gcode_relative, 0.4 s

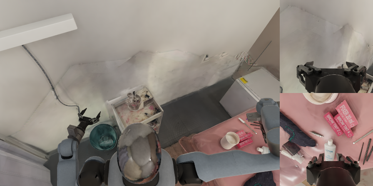R 198 -775 389, -30 -38 -87, 94 -27 -21, 40. L 418 317 427, 92 -28 -27, -28 -96 3, 103. Camera -101 -11 1398, 55 1 -83, -2 -100 -2

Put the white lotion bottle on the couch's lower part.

T1 G91 G1 X0.0 Y0.0 Z0.1 A0.0 B0.0 C0.0 S40.2
